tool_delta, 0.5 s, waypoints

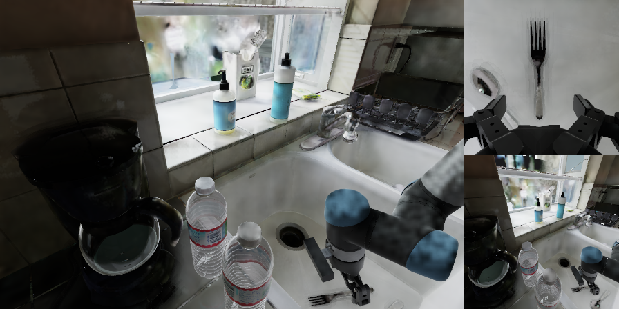R 296 586 310, 27 96 1, -16 3 99, 85. Camera 404, 0 54 84, 100 -1 0

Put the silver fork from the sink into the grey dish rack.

R499497503501500499500
